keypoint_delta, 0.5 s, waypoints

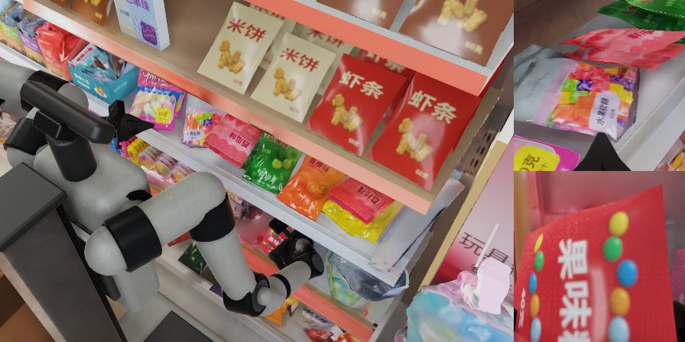R 79 1324 808, -42 76 50, 71 -7 70, 84. L -280 973 970, 94 21 27, 19 34 -92, 0. Camera 1365, 0 77 64, 100 0 0

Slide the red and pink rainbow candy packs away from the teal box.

R494453427564530551555447540 L500500500500500500500500500
